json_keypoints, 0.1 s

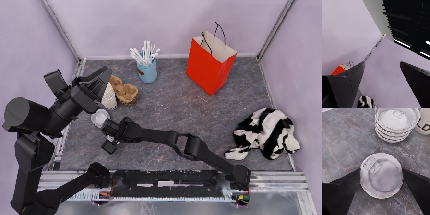R 215 273 31, 32 50 -81, 85 -53 1, 76. L 162 155 591, 68 -69 25, -66 -42 62, 68. Camera -150 0 971, 49 4 -87, 1 -100 -4
{"right": {"points": [177.1, 213.6, 127.7, 174.6, 298.8, 30.6, 255.9, 247.9, 31.2]}, "left": {"points": [81.0, 238.1, 561.4, 132.9, 136.3, 618.7, 191.1, 173.2, 564.0]}}

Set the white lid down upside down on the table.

{"right": {"points": [177.2, 213.8, 123.0, 175.7, 298.5, 25.9, 255.2, 248.5, 26.4]}, "left": {"points": [81.0, 238.1, 561.2, 132.9, 136.3, 618.6, 191.2, 173.3, 563.6]}}
